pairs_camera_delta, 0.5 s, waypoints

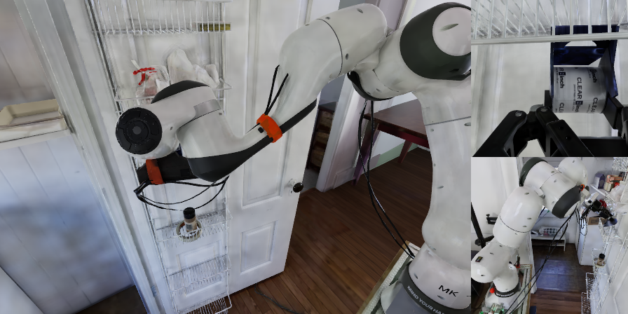R -192 -50 669, -14 -3 99, -98 11 -14, 55. Camera 647, 0 -85 -52

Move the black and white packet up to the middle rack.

position x=-10 y=+36 z=+27 rotation rx=-12.5 ry=+1.8 rz=+1.8 grip=-39
